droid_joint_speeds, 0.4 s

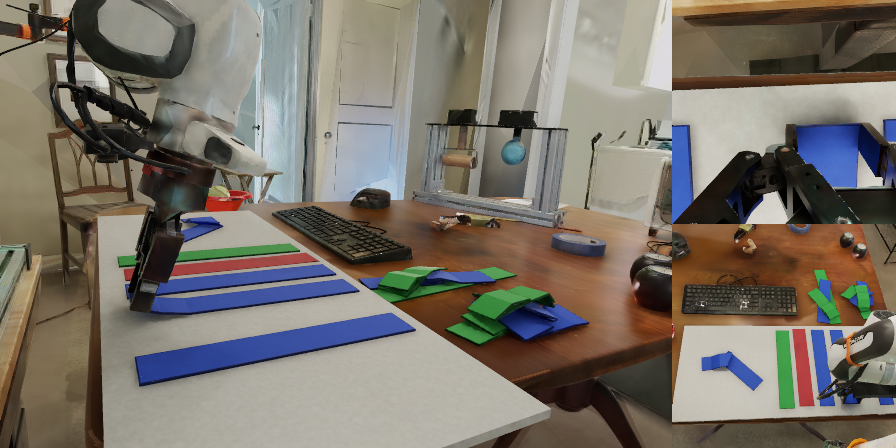R joints 8 -1 -32 -166 -16 148 -9, 233 -119 44, -31 0 -95, 2 100 0, 49. Camera 199 -654 249, 46 86 -22, 89 -46 5

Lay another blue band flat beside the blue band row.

[-0.01, 0.00, 0.01, 0.00, 0.00, 0.00, 0.00, 0.59]
